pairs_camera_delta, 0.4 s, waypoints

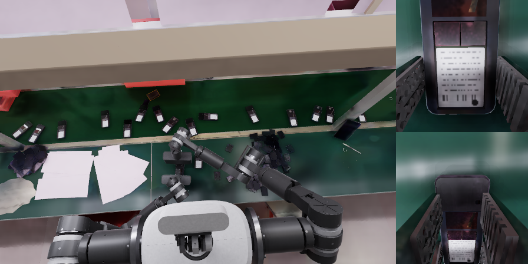R -105 179 1312, 0 41 91, 100 2 -2, 29. L -108 262 1307, 2 14 99, 100 4 -3, 49. Camera 1316, -1 -41 -91

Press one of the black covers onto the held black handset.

R: position x=+0 y=+3 z=+12 rotation rx=+0.2 ry=+0.4 rz=+0.4 grip=+1 | L: position x=+0 y=-1 z=-2 rotation rx=+0.1 ry=+0.1 rz=+0.1 grip=-42
